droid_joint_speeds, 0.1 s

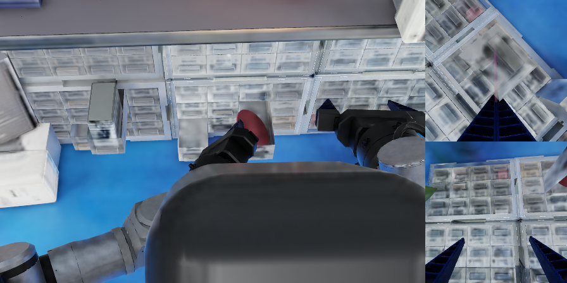R joints -86 -80 98 -130 170 -65 21, 508 -252 240, 83 -6 -56, 7 100 0, 103. L joints -49 23 -62 -84 -27 45 135, 552 -56 131, 86 -37 -35, -3 65 -76, 3. Camera -24 21 944, 55 -2 -83, -4 -100 0

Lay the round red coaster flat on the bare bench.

[0.00, 0.00, 0.00, 0.00, 0.00, 0.00, 0.00, 0.00, -0.16, 0.23, 0.05, -0.55, 0.50, 0.37, 0.34, 1.00]
